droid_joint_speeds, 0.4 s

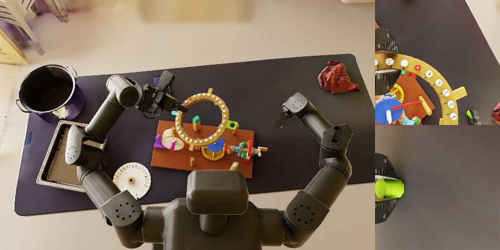R joints -74 -47 105 -56 33 -7 51, 599 -476 22, 33 -38 -86, 77 64 0, 31. L joints -69 44 -50 -93 99 81 14, 508 94 237, 23 -49 -84, -66 -72 23, 27. Camera -47 52 1351, 39 2 -92, 1 -100 -2

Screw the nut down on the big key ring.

[0.00, 0.00, 0.00, 0.00, 0.00, 0.00, 0.00, 1.00, -0.57, -0.58, -0.95, 0.10, -1.24, -0.20, -1.48, 1.00]
